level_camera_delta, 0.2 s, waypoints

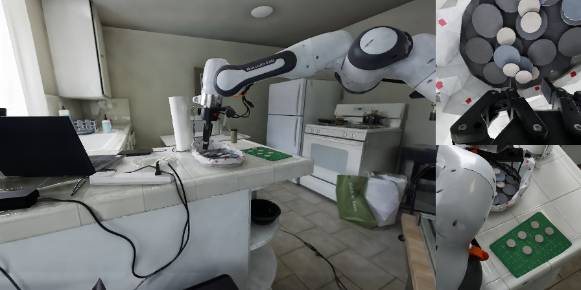R -55 169 778, -15 98 8, -4 8 -100, 42. Camera 237, 0 21 98, 100 2 0

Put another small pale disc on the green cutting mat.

R488513506502502500499
